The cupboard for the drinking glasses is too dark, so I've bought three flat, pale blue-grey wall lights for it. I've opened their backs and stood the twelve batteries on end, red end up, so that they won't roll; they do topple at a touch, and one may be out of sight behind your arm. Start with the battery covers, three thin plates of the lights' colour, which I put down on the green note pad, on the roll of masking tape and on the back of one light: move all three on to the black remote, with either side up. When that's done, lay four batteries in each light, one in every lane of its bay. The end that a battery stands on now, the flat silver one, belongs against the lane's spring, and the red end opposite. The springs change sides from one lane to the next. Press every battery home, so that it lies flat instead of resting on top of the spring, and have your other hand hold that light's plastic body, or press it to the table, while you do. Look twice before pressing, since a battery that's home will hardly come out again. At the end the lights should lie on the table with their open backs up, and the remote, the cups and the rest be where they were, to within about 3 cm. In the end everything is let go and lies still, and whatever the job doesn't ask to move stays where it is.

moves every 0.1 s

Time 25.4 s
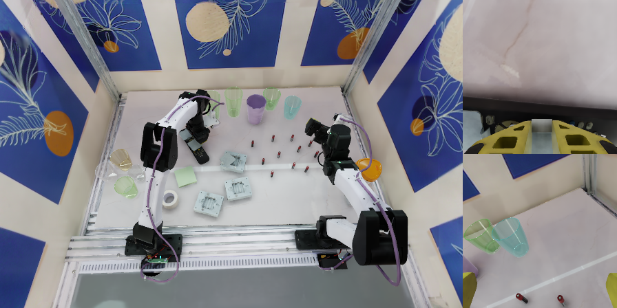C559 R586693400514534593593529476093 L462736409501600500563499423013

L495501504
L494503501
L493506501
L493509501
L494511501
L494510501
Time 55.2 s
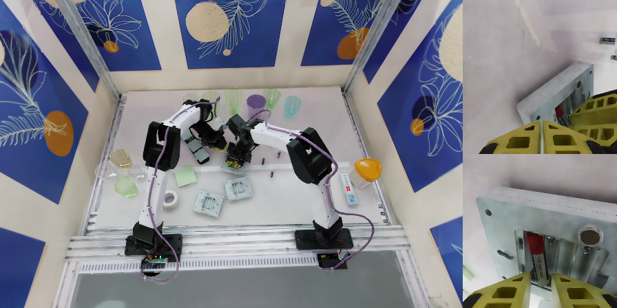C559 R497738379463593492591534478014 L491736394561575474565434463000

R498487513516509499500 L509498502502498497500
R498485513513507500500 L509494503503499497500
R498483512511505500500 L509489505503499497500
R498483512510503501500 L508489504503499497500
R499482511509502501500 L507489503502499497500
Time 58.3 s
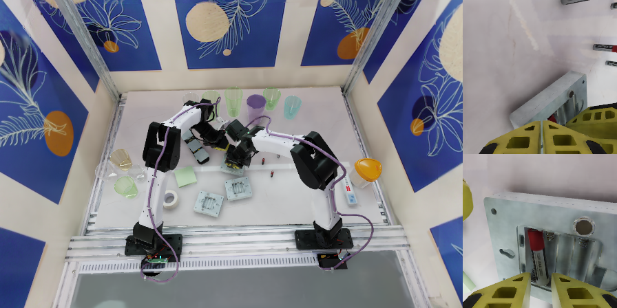C559 R497737379464593505590536477014 L494734394564573476564433462000

R501495500
R500497501
hold
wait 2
R501503500
R501505501
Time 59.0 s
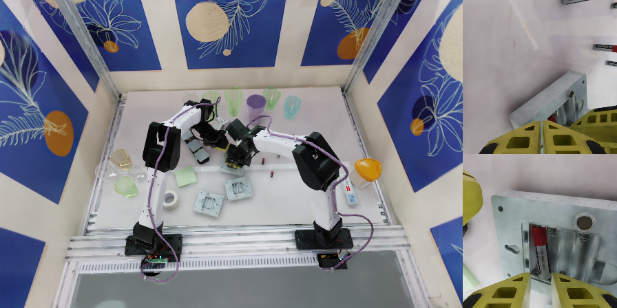C559 R497736379464593506590537477014 L494734394564573476564433462000

R500506501
R499507501
R499507501
R499509501
R499509500
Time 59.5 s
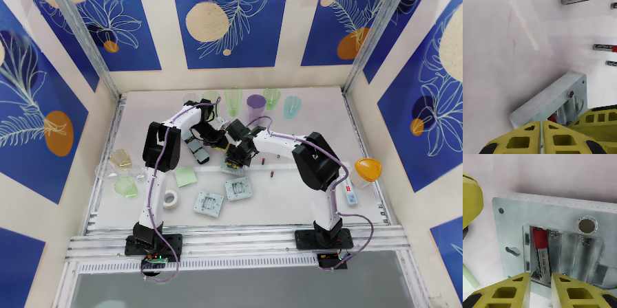C559 R496736379463592507590538477014 L494734394564573476564433462000

R500508500
R499508500
R498508499
R498508500
R497507501
R496506502
R495506503
R495506504
R494506504
R495507504
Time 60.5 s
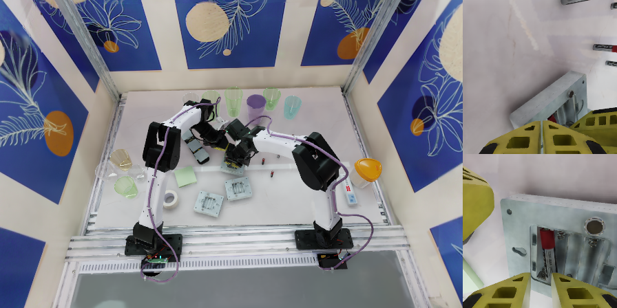C559 R495735380462592508589539477014 L494734394564573476564433462000

R496508503
R498508502498500498500
R499508501498500498500
R500507501498500498500
R500505500498500498500
R501502500498500498500
R503499500498500498500
R503499499498501497500
R502498498499503497500
R502498498499503498500
R501498498499502498500
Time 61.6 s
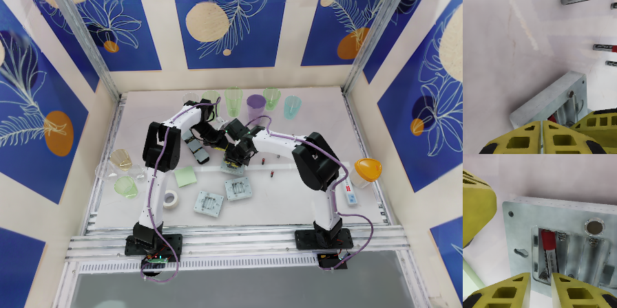C559 R495735380463592509589538476014 L494734394564573476564433462000

R502498498
R502498498
R502498498
R501498498
R501497498
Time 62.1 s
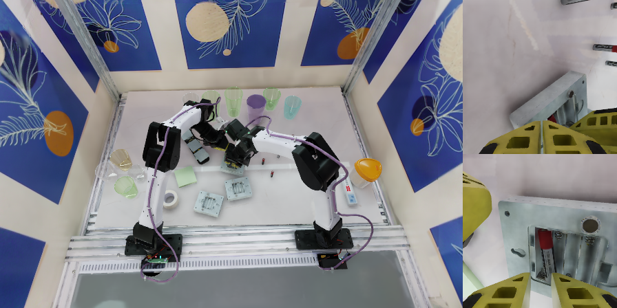C559 R496736380464593509589537475014 L494734394564573476564433462000

R500497499
R499496501
R498496502
R498496503
R498498502
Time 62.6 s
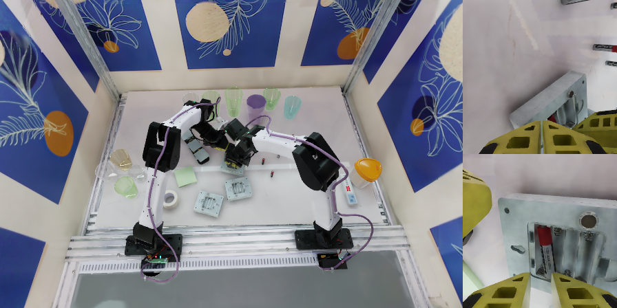C559 R496735380464593509589537475014 L494734394564573476564433462000

hold
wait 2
R501502501500497500500 L500498499
R503503502500495499500 L500495497
R503503502500495499500 L500495497
R504507501499490498500 L499495494500502501500
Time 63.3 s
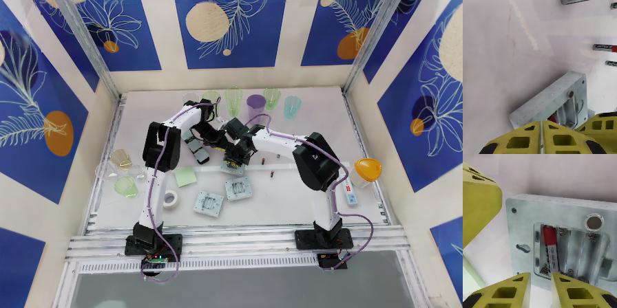C559 R495734380464593509590537478014 L494734394564573476564433462000

R505511500498486497500 L499495491
R505513499498485496500 L499498490500503501500
R506518498497486496500 L498501490500503501500
R508523497495490496500 L497501490500503501500
R508525497494494497500 L496501491
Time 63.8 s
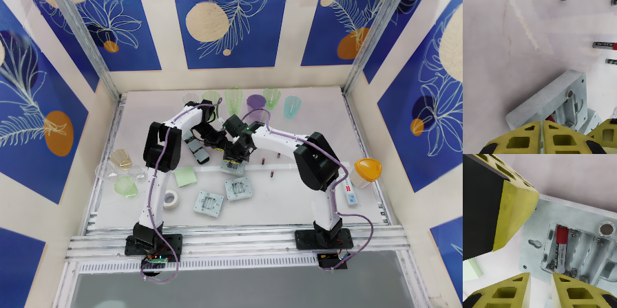C559 R495731380464593508593536492014 L494735393563573475563433462000

R508524497493496497500 L496499493
R506522497494497498500 L496499493
R505522497494498498500 L496499494
R505522498494499498500 L497497495
R505519498494499498500 L498495498
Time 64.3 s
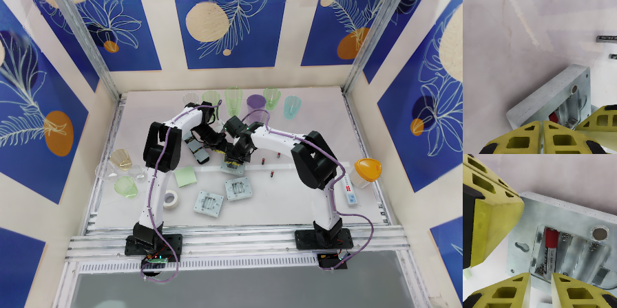C559 R496735380466594504594534493014 L494736391563573474563433462000

R503512499496499499500 L499494499
R500503499 L499496500
R499499499
R499498500
hold
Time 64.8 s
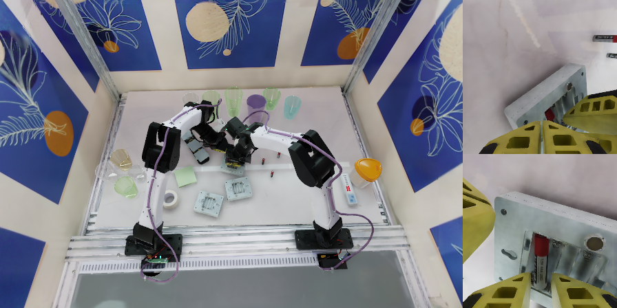C559 R497737380466594502594534493014 L494734392562574475563433460000

hold
hold
hold
hold
R499501497 L500503500
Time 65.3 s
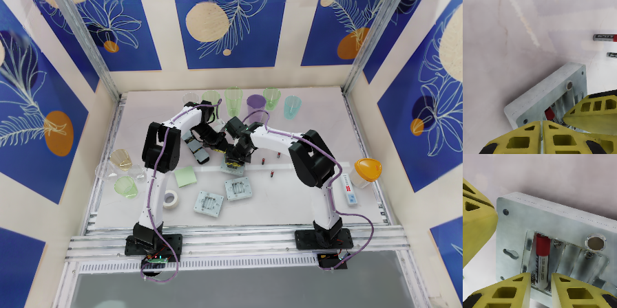C559 R497737380466594502594534493014 L493734391562574474563433460000

R498503495499501500500 L499505500499500500500
R498504496 L499508500
R498506497 L500510500
R498508497 L499513500
R498509497 L498515500498500501500
R498510496 L497517500498500502500
R498510496 L497518501
R498509496 L497519500499500503500
R498508496 L496520500498500503500
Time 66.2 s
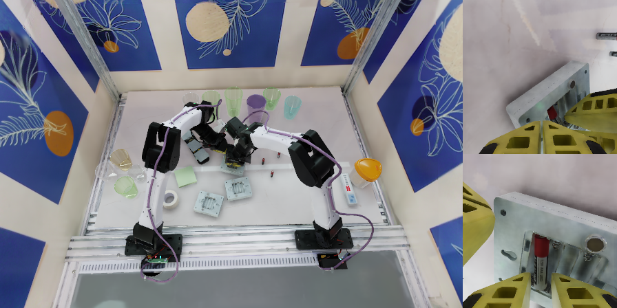C559 R497738380467594501594533492014 L493735391561575474564434460000

R498508497 L497519500498500503500
R498508497 L498518500
R498507497 L498517500
R498504497 L499517500
R499503498 L499517500
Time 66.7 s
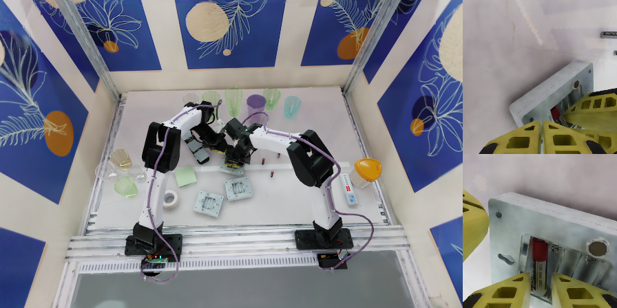C559 R496739380466594501594534491014 L492736391560576474565435460000

R500503497 L499517500
R501502497 L499514500
R502503497 L500508501
R502502497 L500508501
R502502497 L500508501
R502503497 L500508501
R502502498 L500508501
R502502497 L499508501
R502502497 L499508500
R502502497 L499507500
R502503497 L499507501
R502502498 L499508500
R502502497 L499507501
R502502498500499499487 L499508501
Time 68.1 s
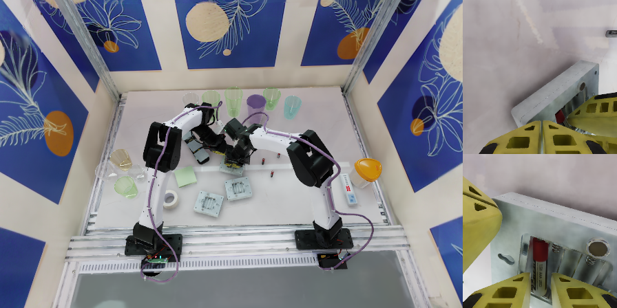C559 R496739379466594501593534491011 L492738391560575473565435461000

R502502497500499499487 L499508501
R502501499500499499492 L499508501
R502501499500500499492 L499508501
R502501498500500499492 L499508501
R502501499 L499508501
R502501499 L499508501
R502497500 L499507501
R501494501 L499507501
R501490500 L499508501
R501487501 L499508501
R501484501 L499508501
R502481501 L499508501
R502481501 L499507501
R502481501 L499508501
R502481501 L499508501
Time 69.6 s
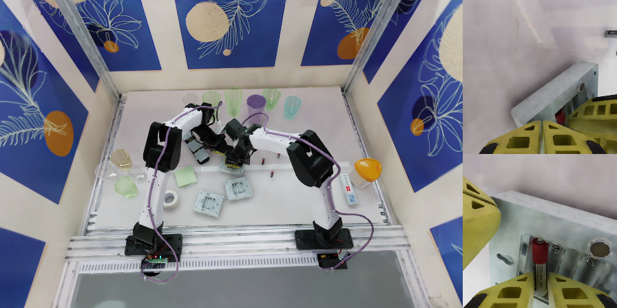C559 R496739379466594501594534491009 L493738391560575473564434461000

R501481502 L499508501
R500482502 L498508501
R499485503 L498508501
R498487504502500502492 L498508501
R497489505503500503492 L498508501
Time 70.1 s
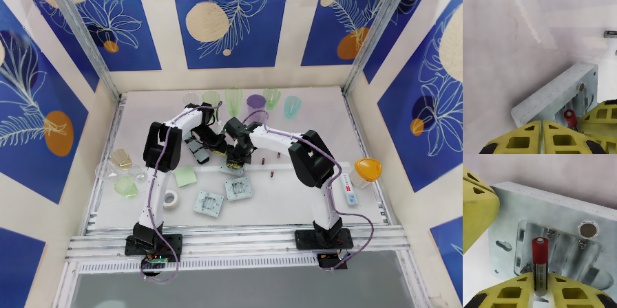C559 R497737378468595499594531490009 L493738391561575473564434462000

R496492506503500503492 L498508500
R496496505502500502492 L498507500
R497499505 L498507500
R497500504 L498507500
R499502503 L498507500
